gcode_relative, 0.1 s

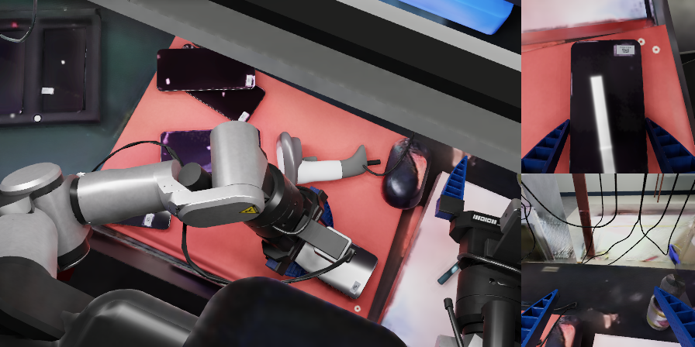R 433 -223 243, 95 14 -30, 14 -99 -2, 102. L 257 -23 83, -7 -50 -86, -99 12 0, 80. Camera 109 8 1142, 21 9 -97, 39 -92 0

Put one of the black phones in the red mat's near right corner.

T2 G91 G1 X0.0 Y0.9 Z-0.2 A0.1 B-0.1 C0.2 S39.8
